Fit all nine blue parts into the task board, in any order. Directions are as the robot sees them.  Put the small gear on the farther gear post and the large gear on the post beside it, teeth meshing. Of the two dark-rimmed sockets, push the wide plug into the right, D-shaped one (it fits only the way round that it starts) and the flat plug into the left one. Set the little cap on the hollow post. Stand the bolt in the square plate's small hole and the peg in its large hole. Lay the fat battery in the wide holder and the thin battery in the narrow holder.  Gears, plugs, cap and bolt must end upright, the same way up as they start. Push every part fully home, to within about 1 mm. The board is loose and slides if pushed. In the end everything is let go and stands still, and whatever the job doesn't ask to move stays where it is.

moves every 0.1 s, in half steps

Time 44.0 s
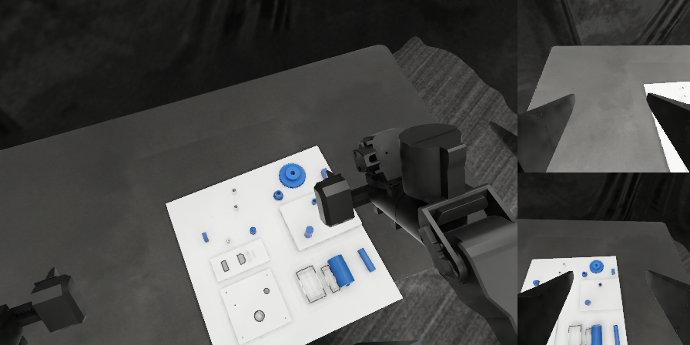C564 R535627315477566572595498533087 L414628275477565572595500531086

R494510509498500499460
R489518517496500499460
R478552532491498496474
R471578546487498495500
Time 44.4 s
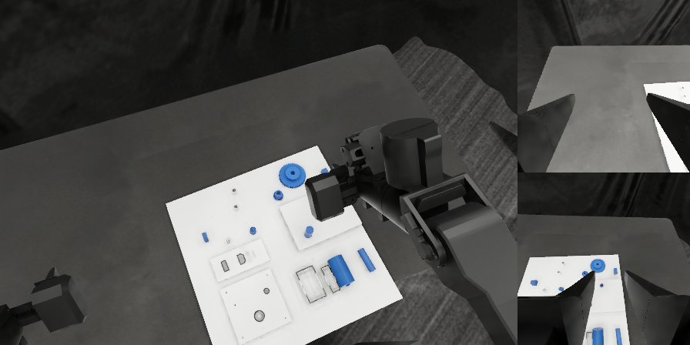C564 R533632318477568569594498534035 L414628275477565572595500531086

R462600556485496494510
R459606559484496496500
R461610560483496495500
R461610560483496493500
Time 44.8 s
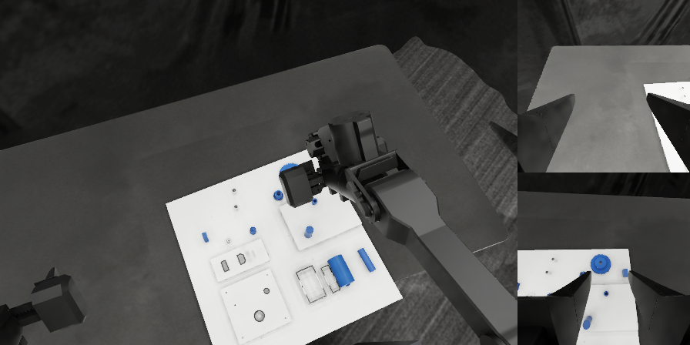C564 R525656330479578558593498536044 L414628275477565572595500531086

R459606559483498493500
R459602559485498494500
R468586547486498497500
R476572538491498496500
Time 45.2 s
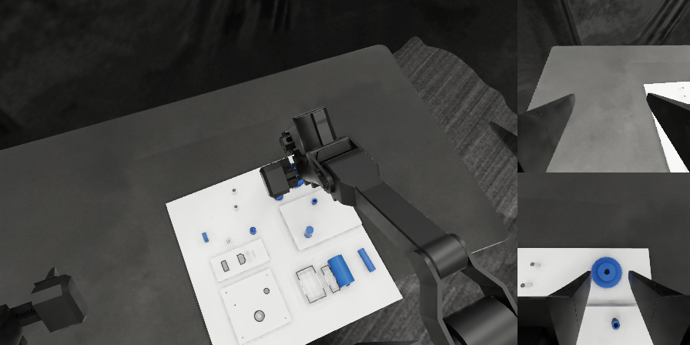C564 R518676340481585549592499538044 L414628275477565572595500531086

R485548522494498498500
R490530513
R497510507
hold
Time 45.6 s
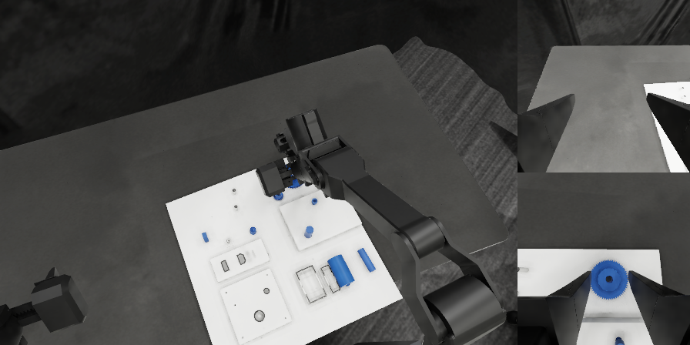C564 R516682342481586548592499538044 L414628275477565572595500531086

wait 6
R501508498498500499500
R498514495
R499528497
R500538500
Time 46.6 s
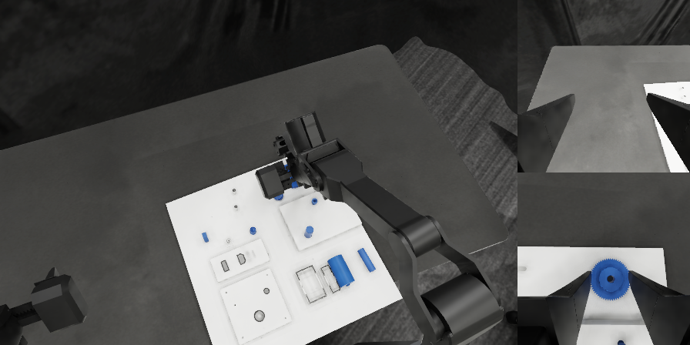C564 R516684342481586547592499539044 L414628275477566572595500531086

R502534501
R503524499
R501514498
R500508500
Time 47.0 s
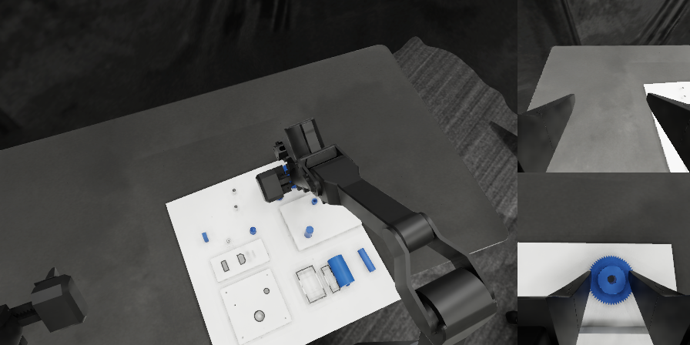C564 R516689342481586547592499539044 L414628275477566572595500531086

R500506500498498499460
R502502501500500500460
R500500500500500500469
R501502498500500500471
